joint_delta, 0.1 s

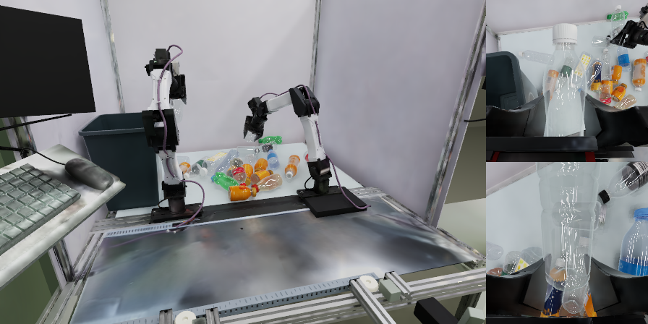R joints 24 110 87 -22 10 37, 474 -104 155, 72 12 -68, -15 -93 -32, 55. L joints -4 61 97 -64 11 1, 244 263 412, 85 -25 -46, -23 -97 9, 51. Camera -994 251 608, 91 -19 -37, -22 -98 -2

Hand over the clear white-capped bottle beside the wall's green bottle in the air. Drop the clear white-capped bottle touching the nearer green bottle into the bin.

R547449458594462496460 L562526585461499485460
